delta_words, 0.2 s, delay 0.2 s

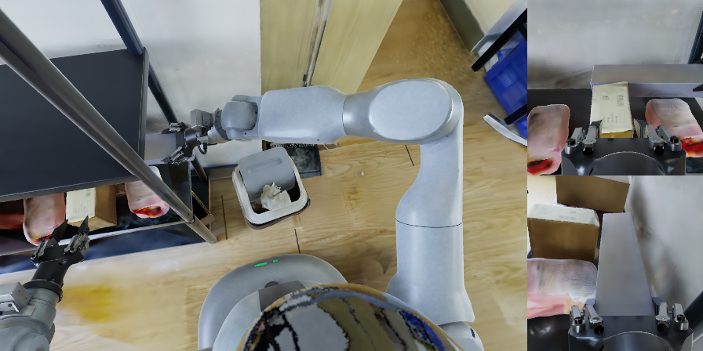R -288 717 360, -82 57 3, -10 -20 97, 67. L -442 664 141, -15 51 85, 98 0 18, 45. Camera 1252, 0 93 36, 100 0 0

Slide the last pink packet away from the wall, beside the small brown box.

R left 63 down 8 away 3 ccw 1 close 40 L right 0 close 1
